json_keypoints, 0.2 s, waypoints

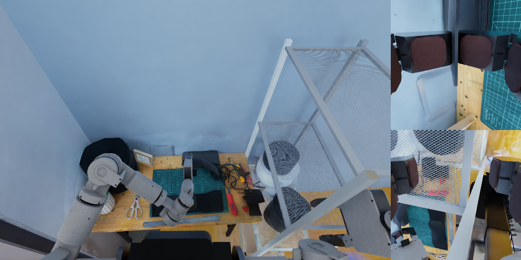R 172 -503 416, 27 1 -96, -96 -1 -27, 101. L 602 -15 109, 77 -1 -64, -64 1 -77, 4. Camera -45 -36 1195, 64 -1 -77, -1 -100 1
{"right": {"points": [139.0, -504.1, 531.7, 229.7, -502.3, 432.6, 113.3, -503.1, 399.8]}, "left": {"points": [509.7, -13.1, 186.2, 594.0, -14.6, 99.9, 609.5, -14.8, 118.4]}}

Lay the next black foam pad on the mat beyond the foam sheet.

{"right": {"points": [140.5, -503.4, 533.4, 231.5, -501.7, 434.5, 115.1, -502.3, 401.4]}, "left": {"points": [506.1, 9.7, 217.6, 577.5, 8.9, 120.5, 594.4, 9.4, 135.5]}}
